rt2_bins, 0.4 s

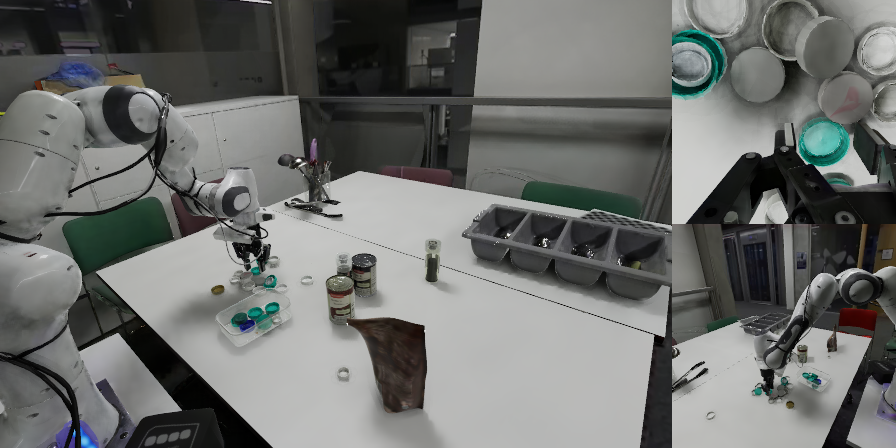R 573 257 22, -3 -2 -100, -36 93 -1, 50. Camera 29 -668 628, 65 64 -41, 68 -73 -6

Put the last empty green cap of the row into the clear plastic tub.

0 128 128 128 128 128 128 109
